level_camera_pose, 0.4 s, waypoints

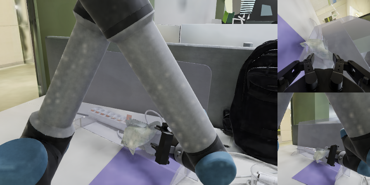R 64 423 789, -46 15 87, 23 -93 28, 53. Camera 555, 0 31 95, 100 0 0
R516606447454515587523407528053

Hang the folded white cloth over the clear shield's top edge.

R510607454454515587524407528053
